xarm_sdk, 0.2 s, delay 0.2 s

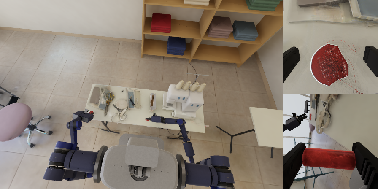R 379 -35 108, 11 89 -45, 20 -46 -86, 47. L 400 523 47, 64 -12 -76, -17 -99 1, 68. Camera 19 9 1312, 44 3 -90, 11 -99 2
right.set_servo_cartesian([378.6, -34.5, 108.3, -117.4, -13.5, -0.3])
right.set_gripper_position(491)
left.set_servo_cartesian([399.7, 522.6, 46.7, 179.2, -40.6, -9.3])
left.set_gripper_position(708)

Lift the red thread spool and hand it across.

right.set_servo_cartesian([384.3, -17.2, 126.1, -92.8, -6.2, -12.8])
right.set_gripper_position(447)
left.set_servo_cartesian([399.6, 522.6, 46.6, 179.3, -40.6, -9.4])
left.set_gripper_position(698)
